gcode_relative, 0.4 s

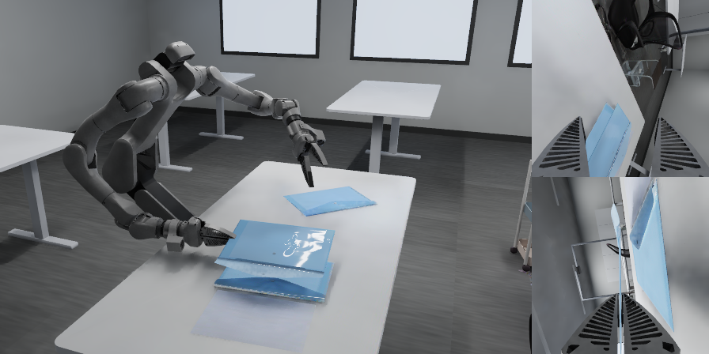R 368 -317 80, 100 8 0, -1 14 -99, 5. L 580 -20 233, 54 -62 -57, 44 -36 82, 118. Camera 982 -1666 838, -32 88 -34, 94 34 0

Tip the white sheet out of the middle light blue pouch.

T1 G91 G1 X-0.3 Y-0.5 Z-0.3 A1.1 B0.0 C0.0 S0.0
T2 G91 G1 X0.0 Y0.0 Z0.0 A0.0 B0.0 C0.0 S120.0
